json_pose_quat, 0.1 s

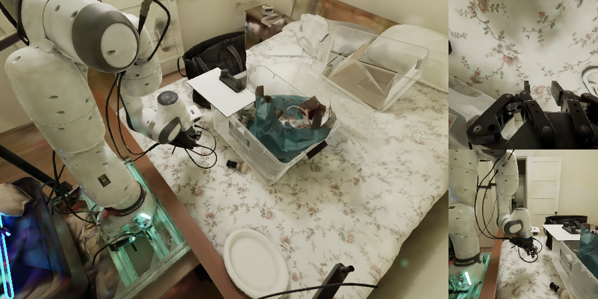R 351 143 101, 21 12 -97, -60 80 -3, 39. Camera 88 -426 901, 36 43 -83, 77 -64 0
{"arm": {"position": [0.351, 0.143, 0.101], "rotation": [0.120, -0.315, 0.941, 0.026], "gripper": 0.039}}

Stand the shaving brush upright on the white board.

{"arm": {"position": [0.372, 0.092, 0.108], "rotation": [0.135, -0.116, 0.983, 0.044], "gripper": 0.041}}
